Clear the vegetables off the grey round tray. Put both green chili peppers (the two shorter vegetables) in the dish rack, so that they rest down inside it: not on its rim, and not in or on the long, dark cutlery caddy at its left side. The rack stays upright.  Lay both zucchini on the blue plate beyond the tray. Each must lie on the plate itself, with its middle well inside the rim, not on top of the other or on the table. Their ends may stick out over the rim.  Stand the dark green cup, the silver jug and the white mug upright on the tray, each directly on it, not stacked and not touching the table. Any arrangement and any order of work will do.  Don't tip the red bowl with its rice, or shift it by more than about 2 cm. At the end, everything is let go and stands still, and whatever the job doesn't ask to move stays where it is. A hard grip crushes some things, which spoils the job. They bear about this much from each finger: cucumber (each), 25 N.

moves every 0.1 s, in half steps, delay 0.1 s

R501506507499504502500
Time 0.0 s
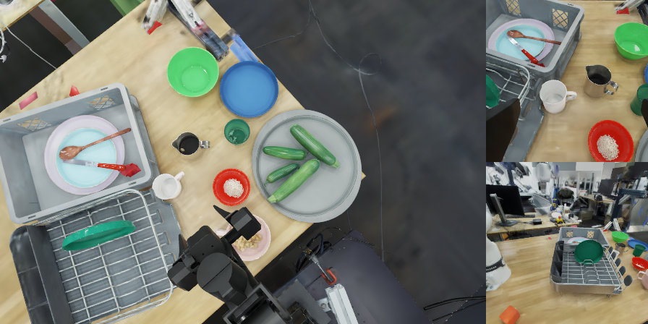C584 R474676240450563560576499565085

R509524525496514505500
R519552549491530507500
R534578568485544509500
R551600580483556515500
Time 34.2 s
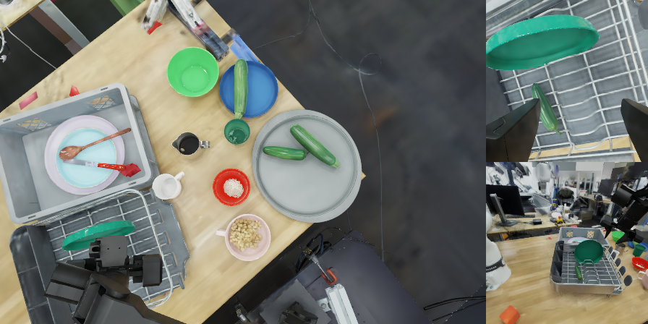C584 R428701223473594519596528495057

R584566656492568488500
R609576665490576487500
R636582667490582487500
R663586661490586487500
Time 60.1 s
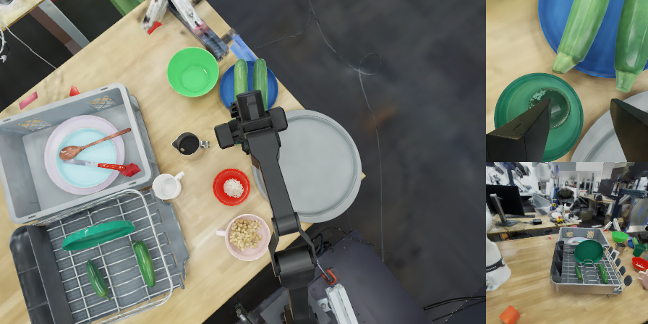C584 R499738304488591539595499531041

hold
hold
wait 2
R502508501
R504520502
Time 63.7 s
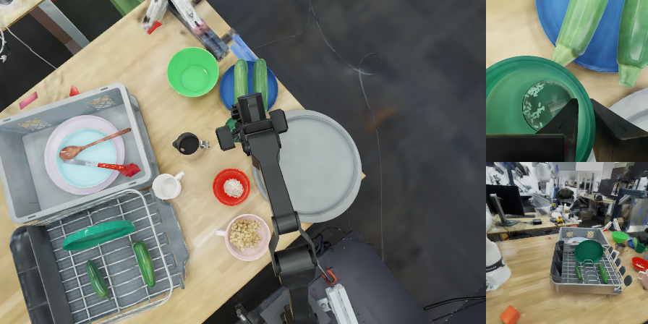C584 R500741305488591539595500530005

R530498502500508500500
R605502503500530500500
R696508493500556500500
R752512468499576502500
R754514441499578502500
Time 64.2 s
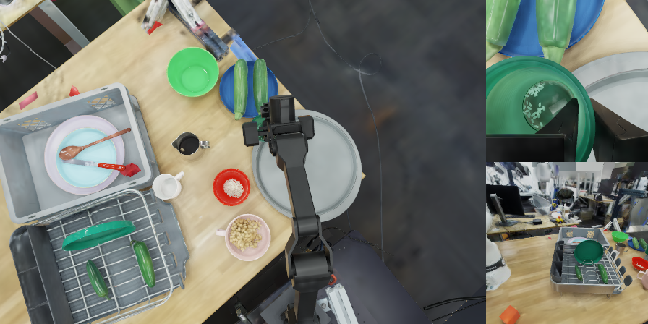C584 R532742303501591541600500498005

R714514429500568500500
R634508443500544500500
R554502475500518500500
R508498497
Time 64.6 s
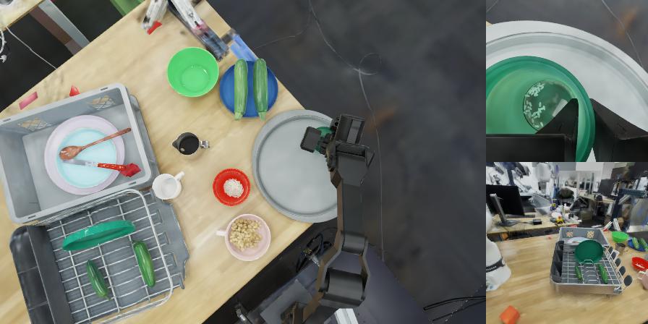C584 R562743292515591538594499465005

hold
hold
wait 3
R498508499
R498518499
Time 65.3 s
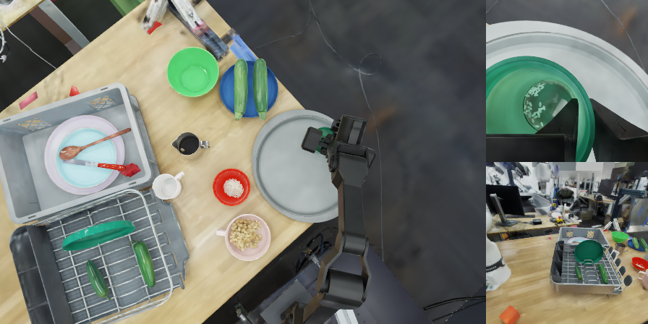C584 R562743292515591538594499465005

R501524498
R500522500
R500522500
R500522500
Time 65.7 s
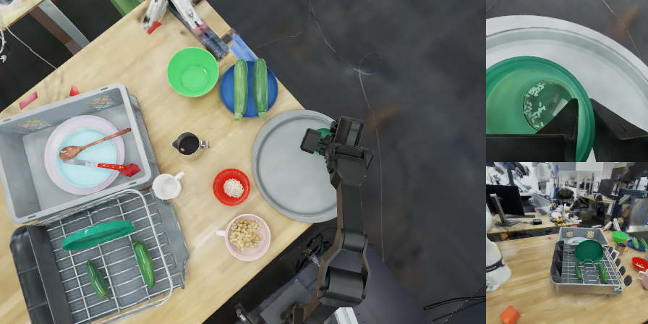C584 R562747292515591538594500465005

R500514500500500500535
R500506500500500500535
R501504498500500500525
hold
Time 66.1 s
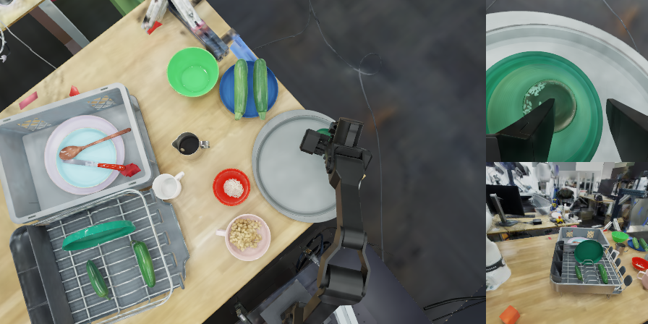C584 R562749292515591538594500465039

hold
hold
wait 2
R500484500
R500468500
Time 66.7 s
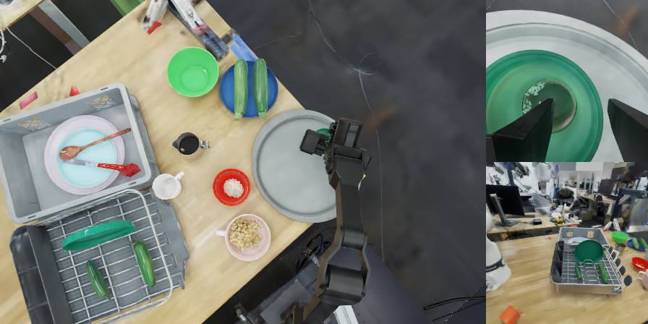C584 R562749292515591538594499465038

R498440499
R501422498
R501446498
R500482500
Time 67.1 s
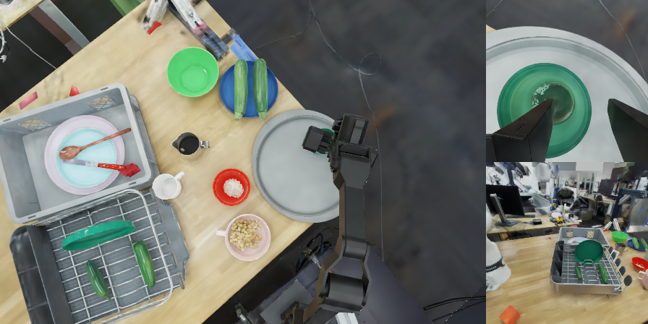C584 R562738292515591539594500465038

hold
hold
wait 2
R487502505498494499500
R448500520498478499500
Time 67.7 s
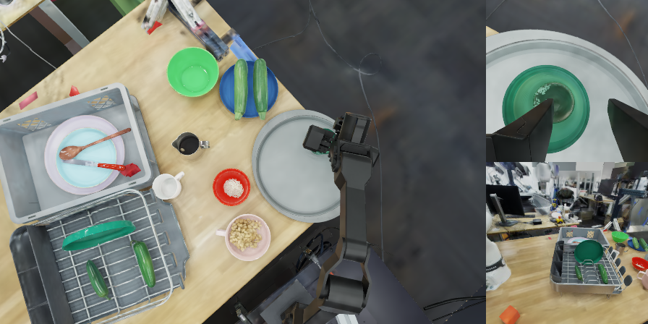C584 R562737292515591538594499465038

R395498539496454498500
R339498548494430500500
R296498543494412500500
R264498525496402498500
